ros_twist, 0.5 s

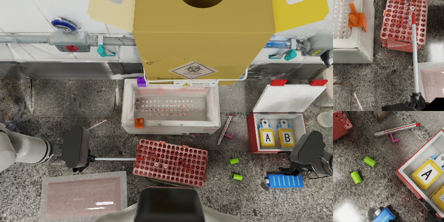R 191 -421 94, 8 9 -99, 77 -63 1, 58. L 194 257 144, -2 -23 -97, -100 1 2, 8. Camera 149 5 845, 29 0 -96, 1 -100 0

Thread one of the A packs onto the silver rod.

right_twist: {linear: {x: 0.030, y: 0.012, z: 0.006}, angular: {x: 0.01, y: 0.00, z: -0.31}}
right_gripper: {position: 0.057}
left_twist: {linear: {x: 0.019, y: -0.090, z: 0.056}, angular: {x: -0.07, y: -0.01, z: -0.07}}
left_gripper: {position: 0.000}
